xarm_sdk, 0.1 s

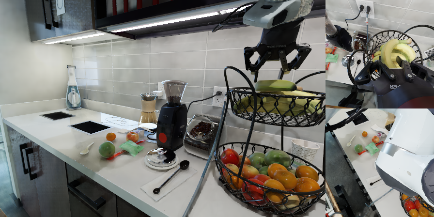R 561 -483 375, 56 4 -83, 13 -99 3, 56. Camera 2 -464 381, 84 50 -22, 51 -86 3
arm.set_servo_cartesian([561.0, -483.1, 374.7, 177.7, -34.2, 8.6])
arm.set_gripper_position(541)

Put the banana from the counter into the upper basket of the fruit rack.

arm.set_servo_cartesian([519.6, -482.7, 422.3, 177.5, -33.9, 8.7])
arm.set_gripper_position(846)
